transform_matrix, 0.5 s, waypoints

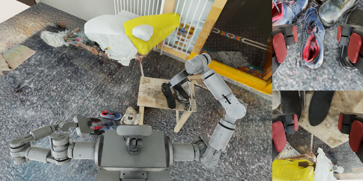R 503 -278 642, 30 14 -94, -58 81 -6, 106. L 320 344 123, 22 -53 -82, -92 -39 0, 106. Camera -144 1 1586, 53 -1 -85, 1 -100 2
right matrix: -0.759 -0.580 0.298 0.503 -0.566 0.813 0.139 -0.278 -0.323 -0.063 -0.944 0.642; gripper: 0.106
left matrix: 0.325 -0.919 0.223 0.320 -0.753 -0.394 -0.528 0.344 0.573 0.004 -0.820 0.123; gripper: 0.106

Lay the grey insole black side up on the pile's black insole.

right matrix: -0.887 -0.348 0.302 0.592 -0.320 0.937 0.139 -0.192 -0.331 0.027 -0.943 0.553
left matrix: 0.325 -0.918 0.225 0.320 -0.752 -0.396 -0.527 0.344 0.573 0.002 -0.820 0.123
